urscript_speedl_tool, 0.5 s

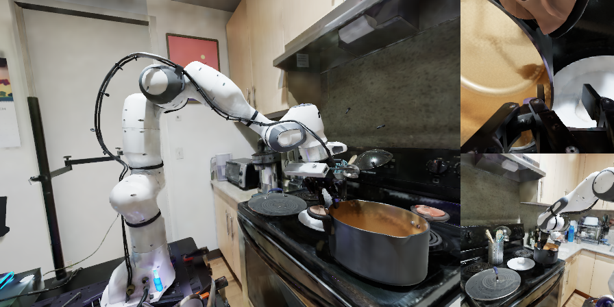R 320 254 611, 26 96 6, -53 9 84, 44. Camera 395, -1 9 100, 100 7 0

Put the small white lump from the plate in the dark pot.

speedl(in_tool([-0.203, 0.106, 0.035, -0.09, 0.42, 0.50]), a=5)
rq_move(11)
